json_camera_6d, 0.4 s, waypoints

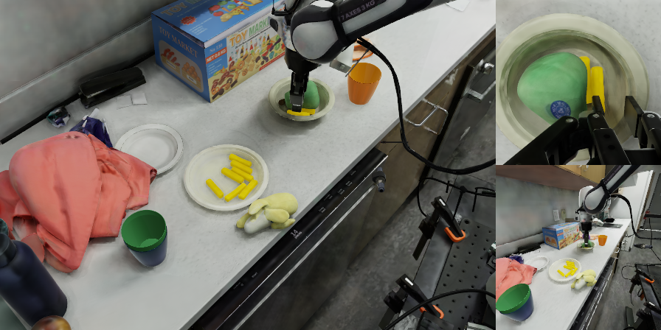R 115 -143 1096, 2 65 76, -21 75 -63, 26. Camera 802, -1 -64 -77
{"arm": {"position": [0.115, -0.143, 1.096], "rotation": [0.978, 0.148, -0.146, -0.207, 0.746, -0.632], "gripper": 0.026}}

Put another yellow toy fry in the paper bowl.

{"arm": {"position": [0.076, -0.124, 1.057], "rotation": [0.950, 0.230, -0.211, -0.312, 0.730, -0.608], "gripper": 0.026}}
